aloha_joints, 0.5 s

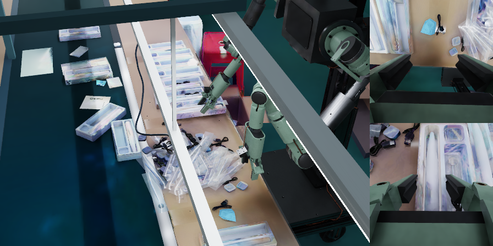R joints 111 -89 -122 -109 -8 97 52, 475 -199 41, 57 -5 -82, -8 -100 0, 50. L joints 49 82 -88 -109 -32 143 -38, 501 446 200, 1 -1 -100, 1 -100 1, 75. Torso joints 672. Base. Head -15 54. Camera 1070 1572 1363, -22 -77 -61, -96 28 0
[0.862, 1.424, -1.539, -1.908, -0.558, 2.491, -0.655, 1.00, 1.939, -1.546, -2.126, -1.896, -0.138, 1.691, 0.901, 0.66, 0.672, 0.000, 0.000, 0.000, -0.261, 0.941]

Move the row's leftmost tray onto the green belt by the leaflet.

[0.862, 1.424, -1.539, -1.908, -0.558, 2.491, -0.655, 1.00, 2.000, -1.480, -1.995, -1.970, -0.017, 1.773, 0.798, 0.12, 0.672, 0.000, 0.000, 0.000, -0.261, 0.941]
